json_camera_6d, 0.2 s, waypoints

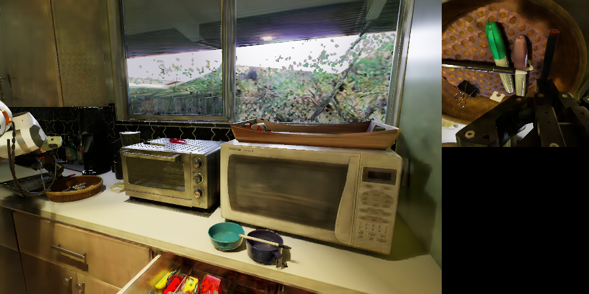R -788 147 1122, 6 81 58, -93 -16 32, 7. Camera 438, -1 -98 -18
{"arm": {"position": [-0.788, 0.147, 1.122], "rotation": [-0.354, 0.566, -0.744, -0.933, -0.160, 0.322], "gripper": 0.007}}

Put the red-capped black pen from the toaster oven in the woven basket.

{"arm": {"position": [-0.788, 0.171, 1.147], "rotation": [-0.356, 0.566, -0.743, -0.933, -0.174, 0.314], "gripper": 0.000}}
